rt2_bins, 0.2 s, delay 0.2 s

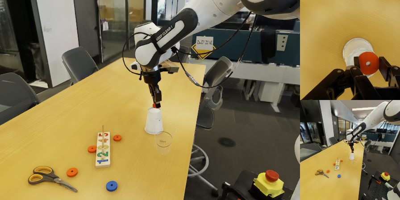R 609 -177 145, -10 -19 -98, -82 56 -2, 36. Camera 90 485 555, 58 -69 -43, -75 -66 3

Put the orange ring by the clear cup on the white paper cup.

0 128 128 128 128 128 129 255
